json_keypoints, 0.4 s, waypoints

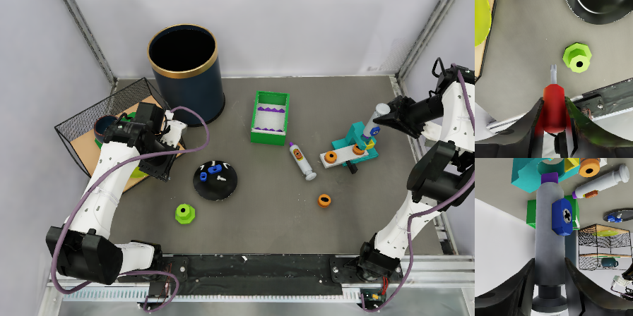R 385 -356 218, 22 44 -87, -91 42 -2, 32. L 222 265 188, 25 -11 -96, -42 -91 -1, 22. Camera -157 31 965, 48 3 -87, 1 -100 -3
{"right": {"points": [358.4, -408.9, 322.6, 408.8, -367.1, 218.7, 361.7, -345.1, 217.7]}, "left": {"points": [192.9, 277.2, 303.5, 213.6, 245.5, 187.7, 231.1, 283.5, 188.0]}}

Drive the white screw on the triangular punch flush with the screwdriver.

{"right": {"points": [359.9, -410.4, 306.1, 396.0, -362.5, 201.7, 377.9, -354.1, 201.2]}, "left": {"points": [192.8, 277.2, 303.4, 218.1, 255.4, 187.7, 226.4, 273.6, 187.9]}}
